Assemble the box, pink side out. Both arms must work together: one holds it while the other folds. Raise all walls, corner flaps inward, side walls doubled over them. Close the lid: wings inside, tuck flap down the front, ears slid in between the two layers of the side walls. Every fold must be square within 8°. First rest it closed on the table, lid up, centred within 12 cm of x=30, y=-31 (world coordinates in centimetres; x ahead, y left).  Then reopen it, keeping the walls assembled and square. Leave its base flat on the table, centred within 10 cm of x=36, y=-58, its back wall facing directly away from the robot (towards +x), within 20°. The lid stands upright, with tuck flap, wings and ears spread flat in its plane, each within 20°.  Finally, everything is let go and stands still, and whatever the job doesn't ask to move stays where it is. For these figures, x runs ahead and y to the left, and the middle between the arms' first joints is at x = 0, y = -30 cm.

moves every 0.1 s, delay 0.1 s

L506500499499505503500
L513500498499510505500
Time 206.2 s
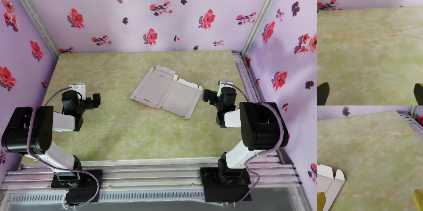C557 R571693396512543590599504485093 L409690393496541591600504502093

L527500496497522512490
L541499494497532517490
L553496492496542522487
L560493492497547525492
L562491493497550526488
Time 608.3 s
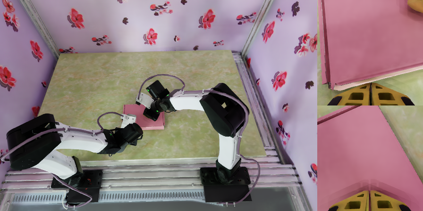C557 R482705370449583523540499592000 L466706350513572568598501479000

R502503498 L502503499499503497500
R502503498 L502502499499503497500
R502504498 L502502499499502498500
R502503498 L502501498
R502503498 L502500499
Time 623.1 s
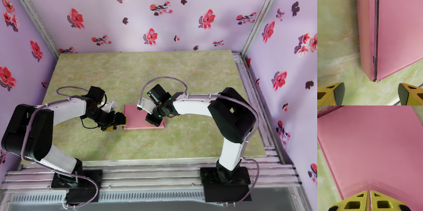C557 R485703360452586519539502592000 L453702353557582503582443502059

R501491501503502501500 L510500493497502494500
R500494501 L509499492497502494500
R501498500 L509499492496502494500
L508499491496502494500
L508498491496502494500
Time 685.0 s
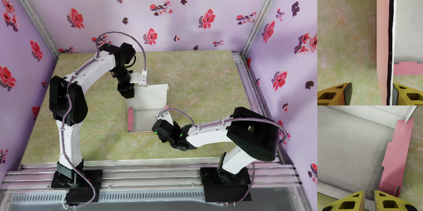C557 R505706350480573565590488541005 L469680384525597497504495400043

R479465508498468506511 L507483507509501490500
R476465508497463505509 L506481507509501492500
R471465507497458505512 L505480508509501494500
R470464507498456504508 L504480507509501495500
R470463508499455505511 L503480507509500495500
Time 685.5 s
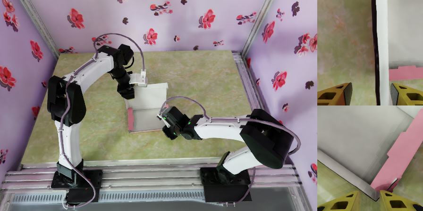C557 R509705350471585543572490568021 L469681384529596496504495400043

R470464508499454505508 L503480507509500495500
R472469508498454504511 L503482506508500496500
R475472507498454503508 L502488505505500497500
R477475507498457504509 L501497502
R478478507499460505506 L500503501
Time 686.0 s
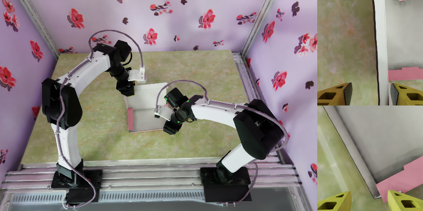C557 R509702350465593511532501595038 L470675385533594504504503400043

R478483508502470507505 L500504500
R477486510504478509500 L500503500
R477487512506486511500 L500503499
R474485517508491512500 L500503499
R473482520510495513500 L500503499
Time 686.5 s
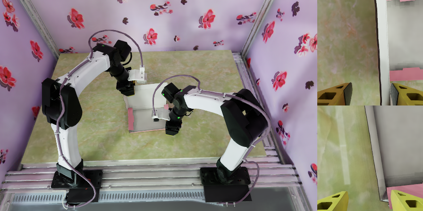C557 R509704347470595491503511599044 L470675385534594504504503400043

R473480522510496514500 L500503500
R473480522510497514500 L500503499
R473480523510498514500 L500503500
R473480522510498514500 L500503500
R475482521510498513500 L500502500
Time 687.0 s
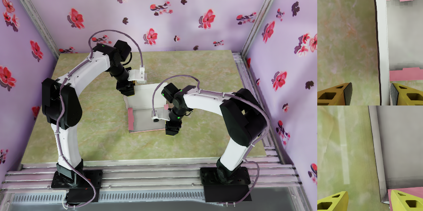C557 R508702348468594491501510599044 L470675385534594504504503400043

R480485518509499511500 L500502500
R484489516508499508500 L500502500
R488490514507500506500 L500502500
R491492511506500505500 L500502500
R495495507504500503500 L500502500
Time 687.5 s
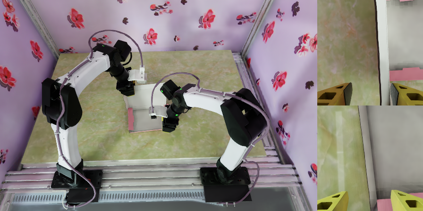C557 R503700351462592494499506600044 L470675385534594504504503400043

R498496504503500502500
R499497502
R500498500
hold
R502500499
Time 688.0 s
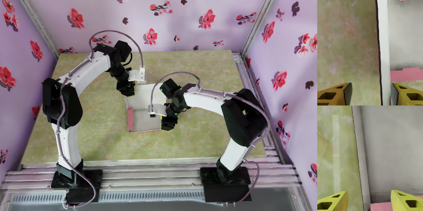C557 R502699353459591497499503600044 L470676385533594503504502400043

R502501499
R502502498
R502502498
R502502498
R502502498
R502502498
R503504498499499499500 L500499500
R504506497498497499500 L500499499
R505510496497495499500 L501500498500498500500
R505515495496493499500 L501500497
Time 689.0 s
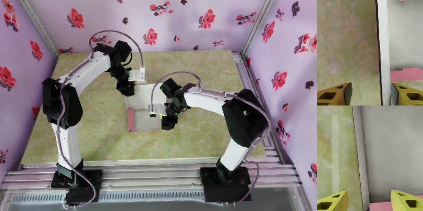C557 R502699353459591498498501600044 L470676385533594503504502400043

R504519494495494498500 L501501495500496501500
R502524493495495498500 L502501494500496501500
R500528492494497497500 L501501493501495501500
R497529492495498498500 L502499493501495501500
R495527494496499498500 L502497494502496500500
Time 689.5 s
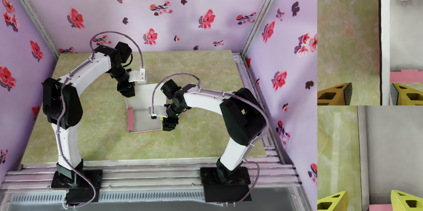C557 R503702352459591495492502600044 L471678384533594502508499400043

R494524495496500499500 L501492496504496500500
R495521496496500499500 L500491496504497500500
R496519496496500499500 L500489496505498500500
R498516495496500498500 L500488497505499500500
R499515495495500498500 L499488497505499500500
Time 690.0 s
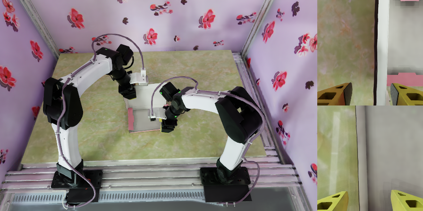C557 R501705353458591496491501600044 L471679384533594502511498401043

R500515494495500498500 L499489498505499501500
R500515494495501498500 L498489498505499501500
R500512495496501498500 L498490499504499501500
R500507496497501499491 L498494500503499501500
R499502498499501500491 L498499501
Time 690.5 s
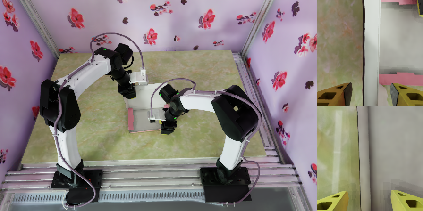C557 R501708351460591492491505600041 L471676383533594506512502401043

R499501499499501500494 L499503500
L499503500
hold
hold
R501500500500500500489
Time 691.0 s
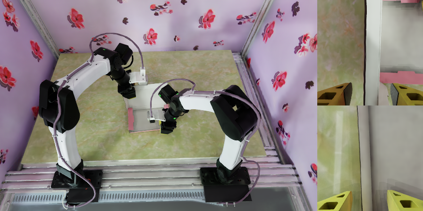C557 R501709351460591492492505600035 L471676383532594507512503401043

R501500500500499500489
R501500500500499500494
hold
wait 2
R501500501500500500490
R501500501500500500490
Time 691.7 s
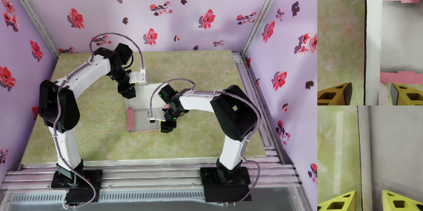C557 R501709351460591492492505600022 L471676383532594507512503401043

R500500501500500500490
R500500501500499500495
hold
R500499502
R499498503
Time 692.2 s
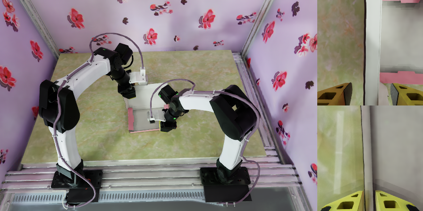C557 R501709351460591491491506599010 L471676383532594507512503401043

R499498503
R499498504501500500490
R498497505501501500490
R498497505
R498497505
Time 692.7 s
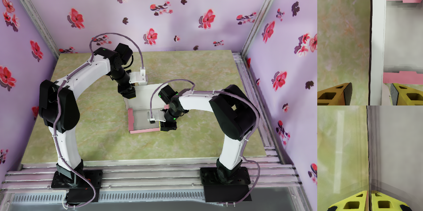C557 R501709351460591491491506599002 L471676383532594507512503401043

R498496505
R498497505
R499497504
R500499503
hold
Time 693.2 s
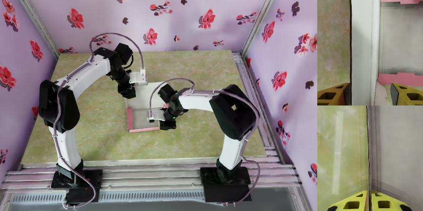C557 R500709352459591492491505599002 L471676383532594507512503401043

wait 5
L501500500499500500500
L502500500498500500500
L504499501496500499496
L506499501494500499500
L507497501493500499493
L507495498491501498495
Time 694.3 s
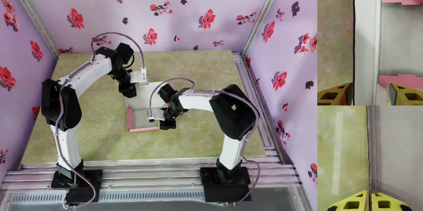C557 R500709352459591492491505600002 L472677384532594505512501401039

L506495495491500499495
L505496494492500499500
L503497492493500499492
L501497493494500499493
L501496494495500499500
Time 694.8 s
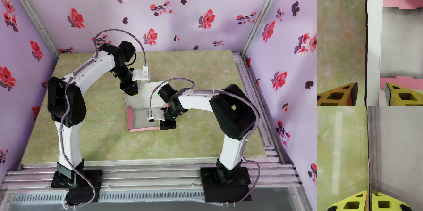C557 R500709352460591492491505600002 L474677385533594500512496401028

L501496495496500499500
L502497496497500499500
L501498496
L501499497498500500489
L500499498499500500489
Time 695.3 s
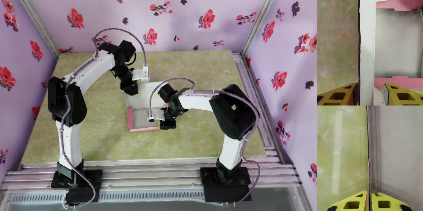C557 R500709352460591492491505600002 L474676384534594498511494401025

L500500499499500500487
L500500499500500500492
L500500500500500500494
L500500500
L500500499
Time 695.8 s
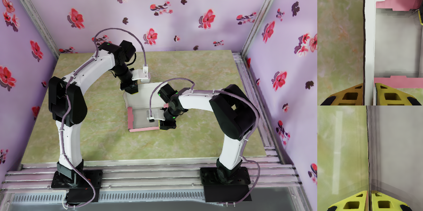C557 R500709352460591492491505600002 L474676384534594497511492401008

hold
L500500499500500500493
L499500499500499500493
hold
hold
